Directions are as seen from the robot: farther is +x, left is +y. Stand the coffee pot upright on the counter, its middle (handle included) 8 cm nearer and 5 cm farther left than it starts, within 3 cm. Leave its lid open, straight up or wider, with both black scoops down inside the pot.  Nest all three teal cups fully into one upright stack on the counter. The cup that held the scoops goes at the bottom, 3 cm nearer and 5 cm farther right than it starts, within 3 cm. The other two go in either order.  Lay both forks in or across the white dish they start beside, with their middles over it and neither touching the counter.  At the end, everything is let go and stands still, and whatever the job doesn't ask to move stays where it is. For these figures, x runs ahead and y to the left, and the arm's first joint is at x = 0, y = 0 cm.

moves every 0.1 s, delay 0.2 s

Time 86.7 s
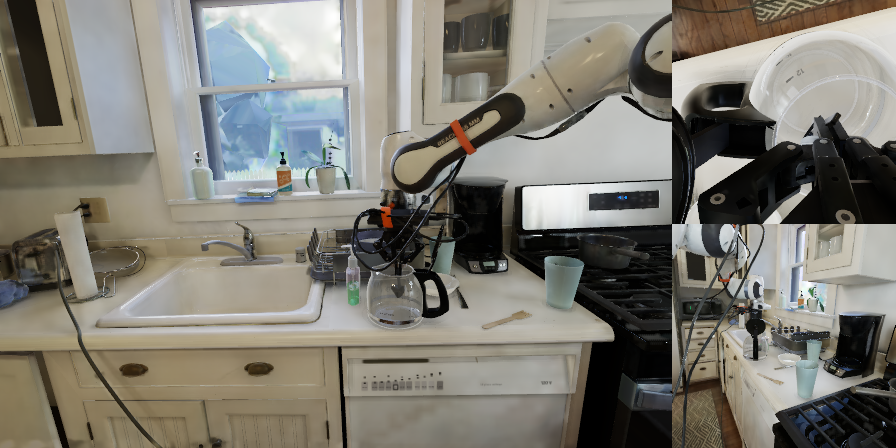C514 R538586449500600497404501527006e624482374

R495509510504499500494
R496506508504499501494
R496504507504499501494
R496503506503499501494
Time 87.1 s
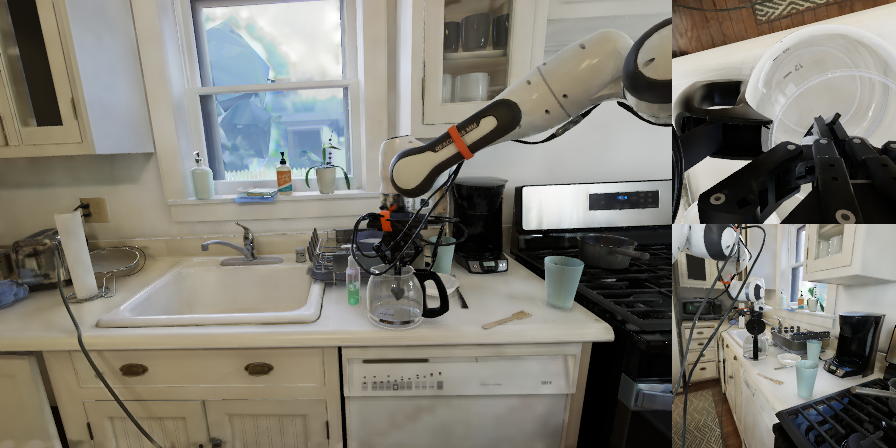C514 R538588450501600497404501527006e623484376

R497503506503499500494
R497503506503499500494
R497503505
R497502503
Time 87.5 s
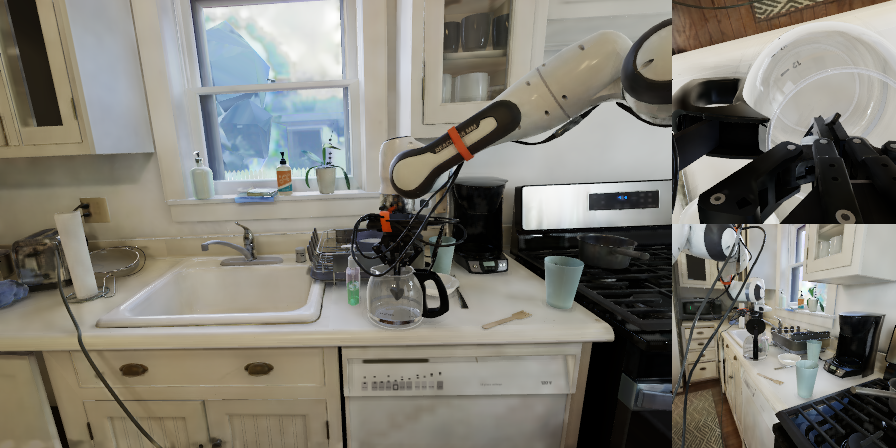C514 R538589451500600498404501527006e623484376

R499501502
hold
hold
hold
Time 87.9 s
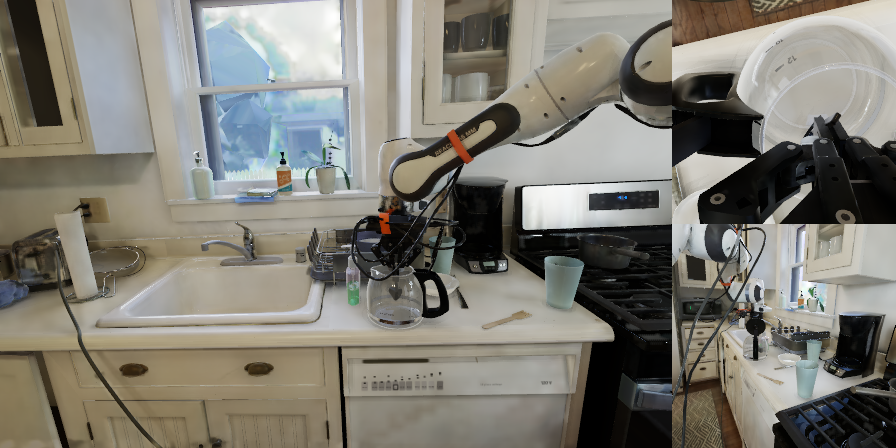C514 R537589452500600500403500526006e622485376

hold
hold
hold
R500500499500500500514
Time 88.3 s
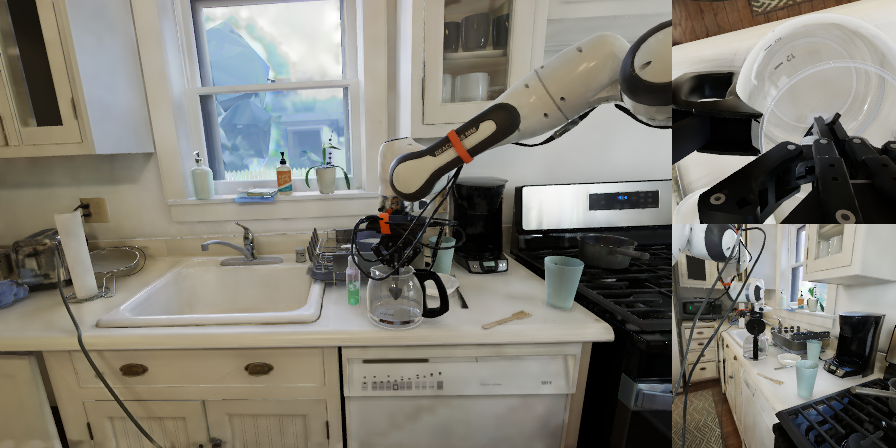C514 R537589452500600500404500526006e622485376

R500500499500500500514
R500500499500500500513
hold
hold
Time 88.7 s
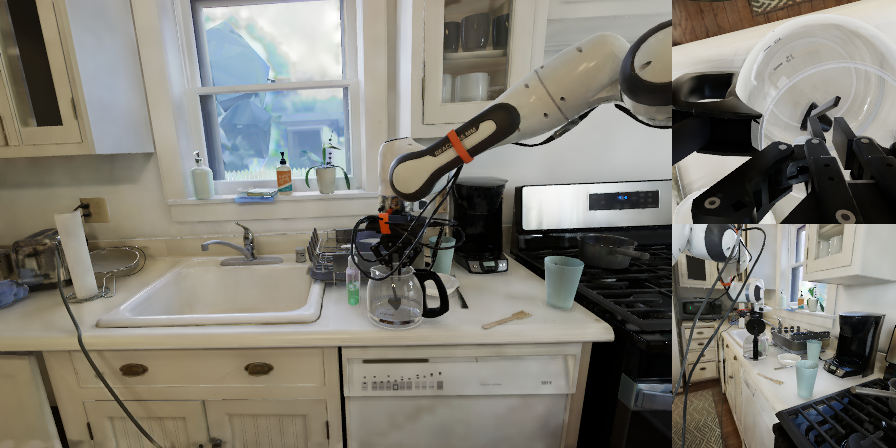C514 R537589452500600500404500526018e622485376

hold
hold
hold
hold
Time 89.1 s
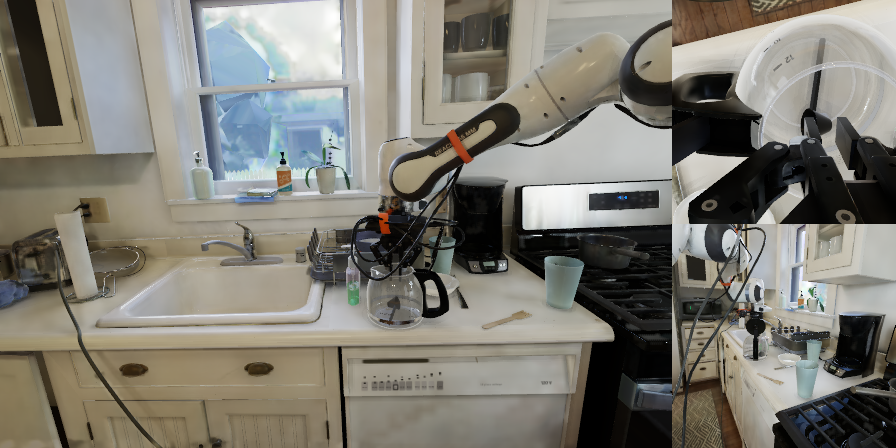C514 R537589452500600500404500526020e622485376

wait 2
R501486500
R501472500
R501456499
R502443496
R511442508
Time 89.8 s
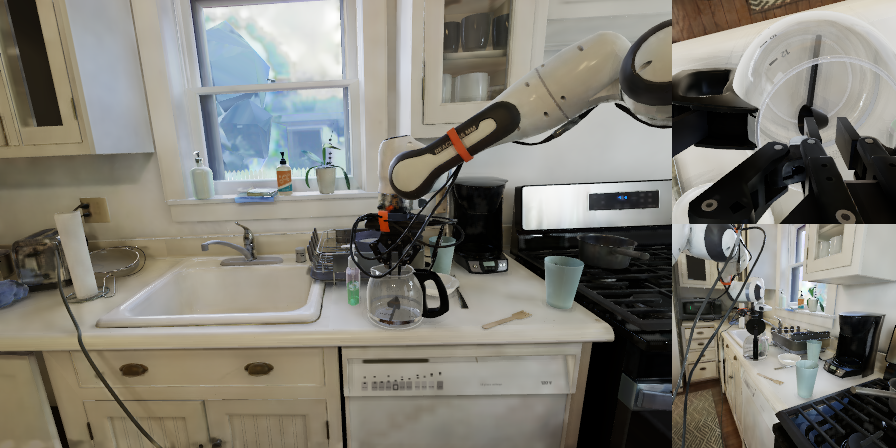C514 R536587453499600501404499527020e623484376

R518446522497500499500
R528460527496499500500
R536474529495498501500
R539484526495497501500
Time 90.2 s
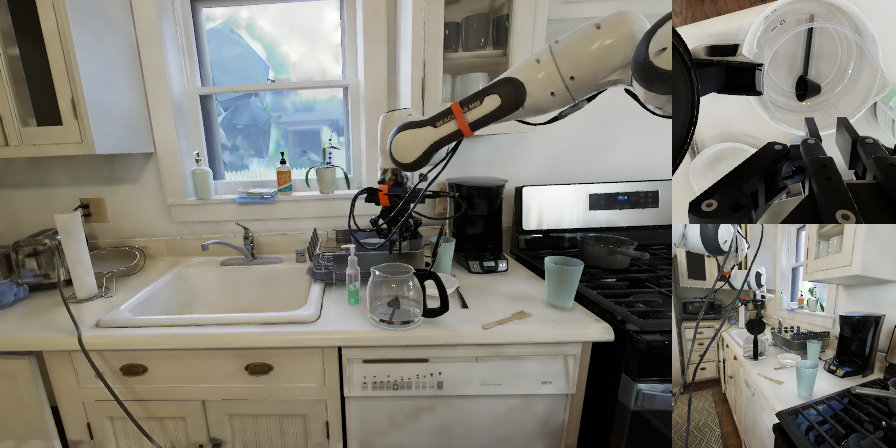C514 R539571458501600504404500528020e624481374

R543487515495495501500
R544487505495494501500
R547486497495493500500
R536487490495495500500
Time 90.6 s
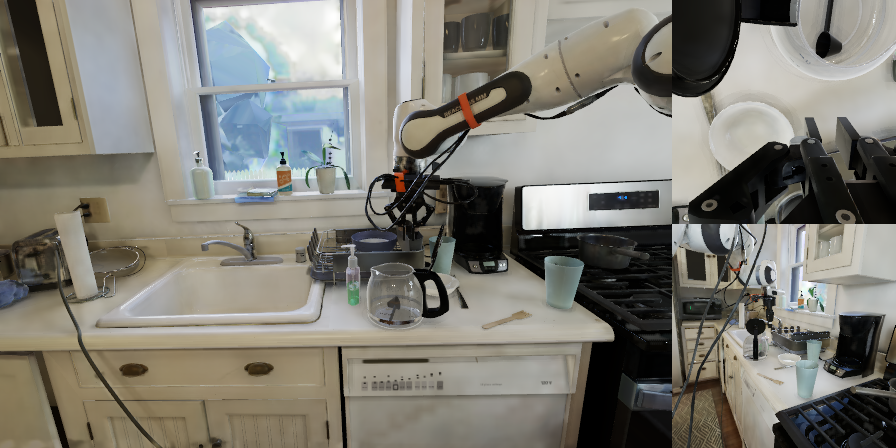C514 R550567469500600504404499527020e628481375

R539489486496495500500
R543491484496494500500
R550492484496494500500
R540493486497495501500
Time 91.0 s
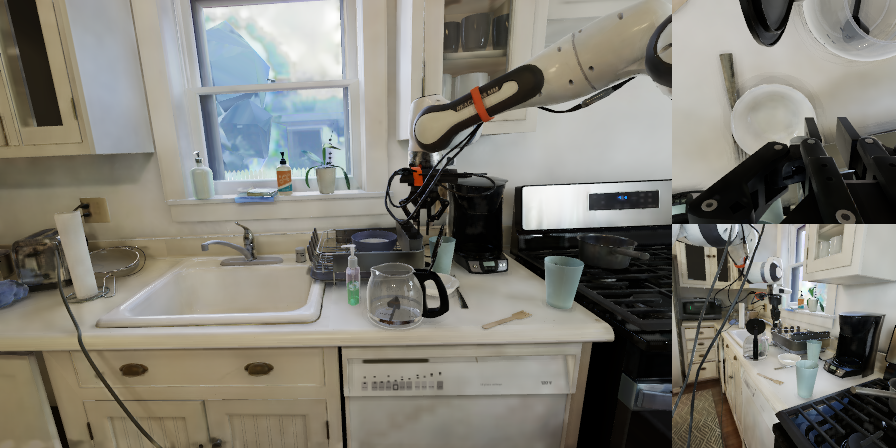C514 R561564471501600503403500523020e632478374

R541496487498495502500
R541498488498494502500
R546501488498493502500
R536500489498495502500
